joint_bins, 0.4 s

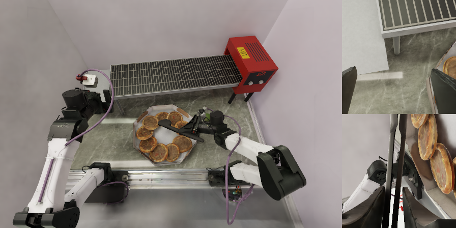R joints 22 70 21 21 -46 72, 206 -64 146, 30 89 -34, -16 -30 -94, 21. L joints -2 49 57 -34 1 0, 286 296 288, 90 -3 -43, -3 -100 0, 81. Camera -121 -3 856, 51 -1 -86, -1 -100 1

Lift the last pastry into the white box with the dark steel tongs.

160 115 177 93 176 106 23 128 128 128 128 128 128 242
